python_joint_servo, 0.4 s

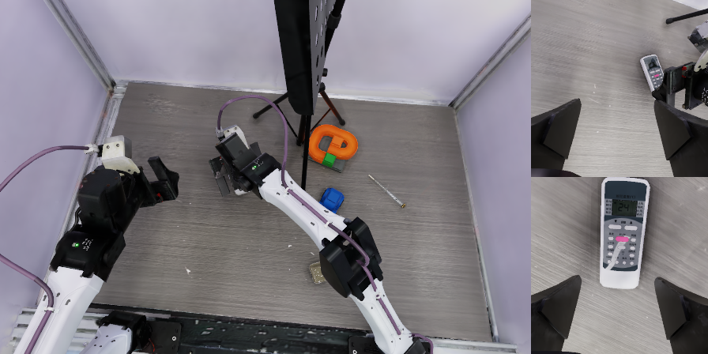R joints 45 140 124 -42 7 14, 413 96 54, 46 29 -84, 49 -87 -3, 86. L joints -6 59 50 -19 -3 -19, 335 270 217, 88 -3 -48, 11 -96 26, 87. Camera 61 6 892, 40 2 -92, 7 -100 1
right.servo_j([0.790, 2.442, 2.172, -0.740, 0.129, 0.249])
right.gripper.move(0.086)
left.servo_j([-0.098, 1.033, 0.869, -0.333, -0.060, -0.323])
left.gripper.move(0.087)

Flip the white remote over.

right.servo_j([0.789, 2.528, 2.342, -0.771, 0.213, 0.271])
right.gripper.move(0.087)
